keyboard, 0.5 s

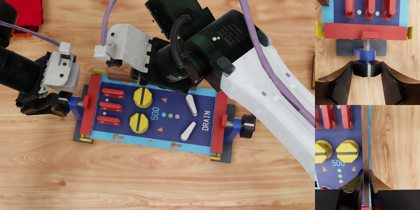R 5 607 197, -48 87 8, 14 -2 99, 9. L -183 645 169, 68 70 -19, -13 -13 -98, 46. Camera 755, 0 97 24, 100 0 0

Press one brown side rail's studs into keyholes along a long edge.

R> f7 k1 l1 x9 L> x46
